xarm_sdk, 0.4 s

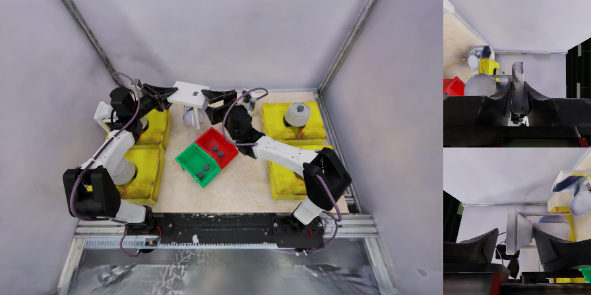R 403 50 318, 90 43 2, 1 3 -100, 81. L 435 173 330, 78 -63 -3, 1 -3 100, 24. Camera -111 -23 857, 49 3 -87, 0 -100 -3
right.set_servo_cartesian([403.3, 49.8, 317.8, -88.9, 1.3, -64.3])
right.set_gripper_position(824)
left.set_servo_cartesian([435.4, 173.5, 329.8, 91.7, -0.9, 50.9])
left.set_gripper_position(241)

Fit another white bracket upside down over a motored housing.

right.set_servo_cartesian([407.5, 51.7, 312.7, -89.6, 2.1, -64.7])
right.set_gripper_position(830)
left.set_servo_cartesian([435.4, 173.5, 329.9, 91.6, -0.9, 50.9])
left.set_gripper_position(0)
